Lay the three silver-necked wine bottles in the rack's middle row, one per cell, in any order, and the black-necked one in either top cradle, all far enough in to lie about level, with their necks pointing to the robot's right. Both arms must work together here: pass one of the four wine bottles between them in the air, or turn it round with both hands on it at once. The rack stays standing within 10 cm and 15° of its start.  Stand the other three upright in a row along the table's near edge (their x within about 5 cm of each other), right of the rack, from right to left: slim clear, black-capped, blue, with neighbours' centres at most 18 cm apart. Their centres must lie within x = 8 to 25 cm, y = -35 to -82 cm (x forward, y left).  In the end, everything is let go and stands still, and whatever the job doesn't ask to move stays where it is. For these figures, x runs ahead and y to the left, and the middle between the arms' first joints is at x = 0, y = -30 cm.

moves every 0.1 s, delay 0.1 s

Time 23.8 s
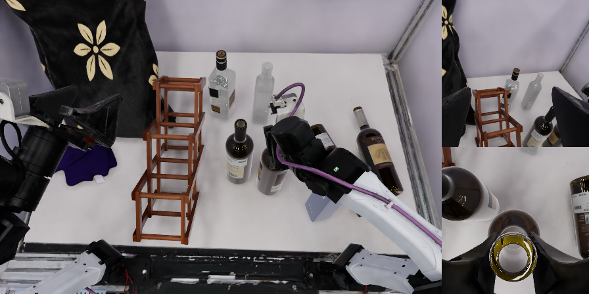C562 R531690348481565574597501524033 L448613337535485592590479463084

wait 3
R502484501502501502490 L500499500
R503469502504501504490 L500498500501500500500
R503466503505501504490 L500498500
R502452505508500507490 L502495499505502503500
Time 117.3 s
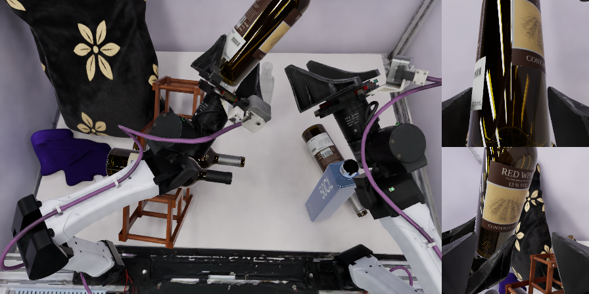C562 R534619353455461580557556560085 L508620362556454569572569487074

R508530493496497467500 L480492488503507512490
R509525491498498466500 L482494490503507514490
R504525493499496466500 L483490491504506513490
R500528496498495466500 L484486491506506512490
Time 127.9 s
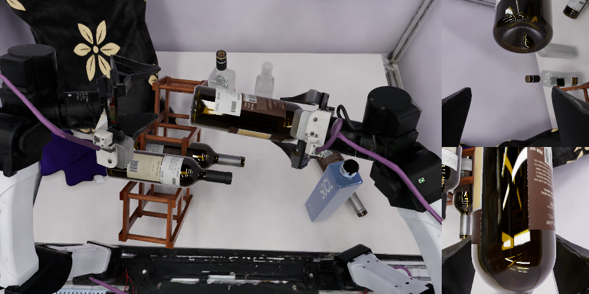C562 R523643335412525539519442579074 L470624340592529525485589456084

R499526485494505496490 L490528500469494496500
R499527486495505496490 L493527504470494496500
R500527487495505496490 L494525507471495495500
R498534481495503496490 L493523511471493494500
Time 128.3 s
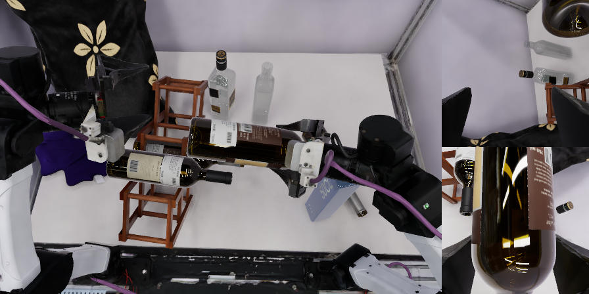C562 R522650327412530537515444582074 L467623341592527528491585448084

R498537477495502496490 L493522514471493493500
R500537480496503497490 L494523515470493493500
R501538483496504497490 L494525516469494493500
R501541490497505497490 L494526517468494493500
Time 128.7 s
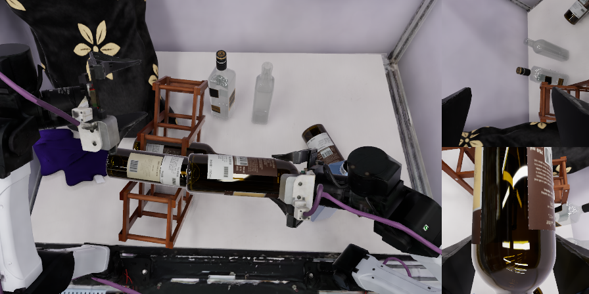C562 R521661316412536531508447584074 L465622343592524532499581441084

R501541495497506497490 L494527518468494492500
R500541498498507497490 L494526518468493492500
R499539502499507499490 L494526517468494492500
R497538504500508500490 L495527518468494492500
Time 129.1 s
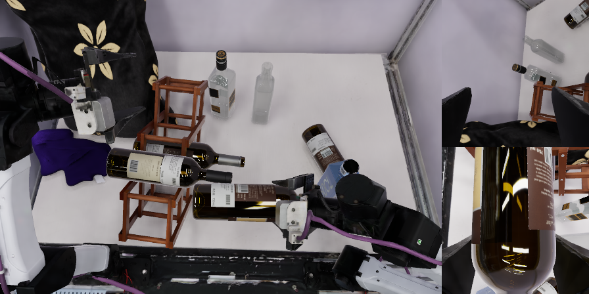C562 R523677309415544528503451587074 L463622346591522534507574434084

R497537506501508501490 L494528520467494492500
R495520509502508502490 L496527516471495493500
R494519510502508503490 L495526516471495493500
R494521512502509503490 L495526516471495493500
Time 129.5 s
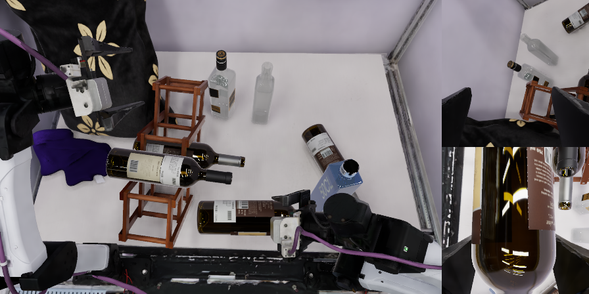C562 R524691306418550528501453588074 L462622350591520536515566426084

R494530511502509503490 L494527518469494492500
R496524510501509502490 L495527517471495493500
R495519511502509503490 L495527517472495494500
R494512512502509505490 L496526517473495494500
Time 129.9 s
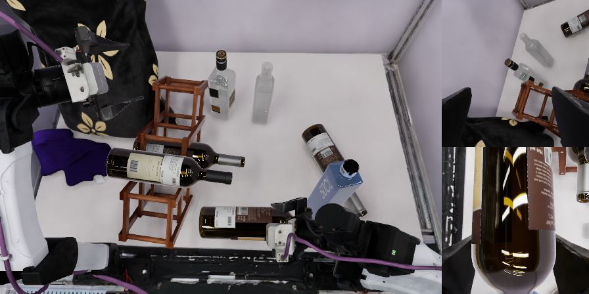C562 R525702305420553529501454589074 L461622353590519538521558421084

R494512512503509505490 L495526518473495494500
R495511511502509504490 L495528518474495495500
R495508511503508504490 L495528517475496496500
R494504511503508505490 L495528515476496496500
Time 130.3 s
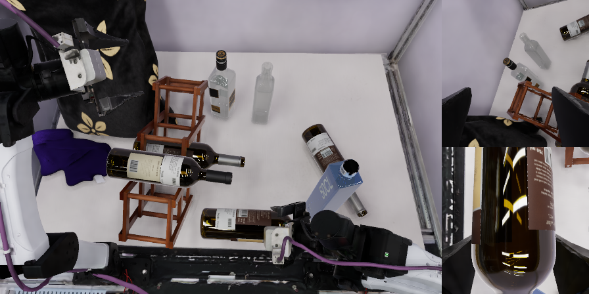C562 R525709305422554531503453588074 L460622356590519540525552418084

R495502511503508505490 L495527514476496496500
R493500511503508505490 L495529513477496497500
R491500511503507505490 L496529514477497497500
R490501511503508505490 L496530515478497498500
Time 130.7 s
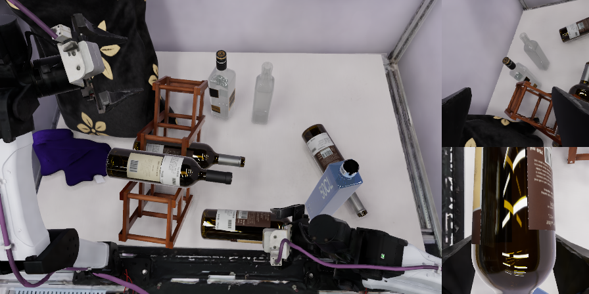C562 R525711305422553533505453588074 L460621357590518540527550417084

R490500511502508505490 L496530515478497498500
R491497511502507505490 L496530513478498498500
R492495511502507505490 L496530511479498498500
R494495511502507504490 L496530510479498498500
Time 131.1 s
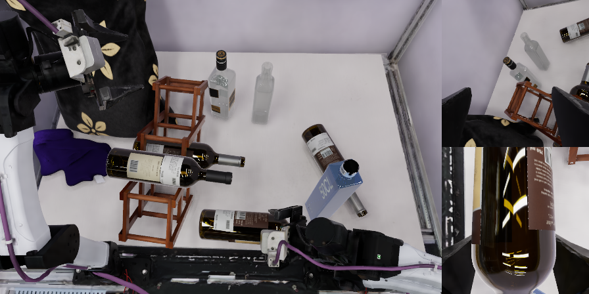C562 R524712305422552534506452588074 L460621358590518540527549417084

R495495511502507504490 L496531508479498498500
R495496510502506504490 L496531508479498498500
R495496510502506504490 L497530506479498498500
R495496509502505503490 L499526501482499499500
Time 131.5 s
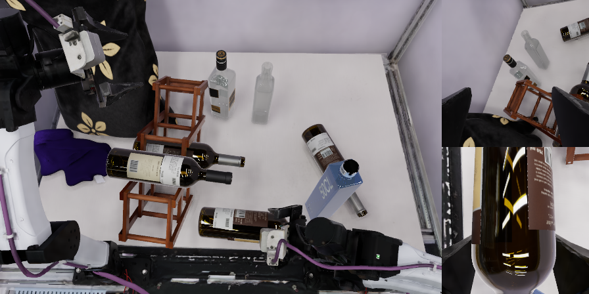C562 R524712306422551536508452587074 L459624362589520540529543415084

R496495507502504503490 L500518495486499499500
R497495504502502503490 L500511491491500500500
R498496502 L500506491494500500500
L500503493497500500500
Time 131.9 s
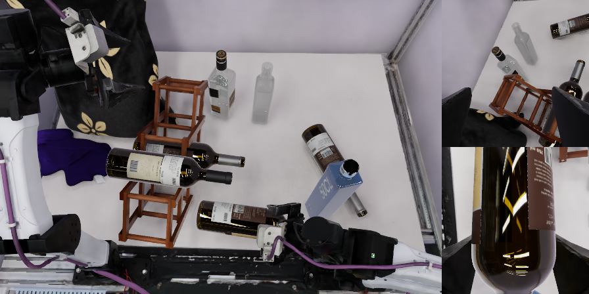C562 R523712308423550540513451586074 L459629361589524538529533410084

L500500496
L500498498
L500497499
L500497499
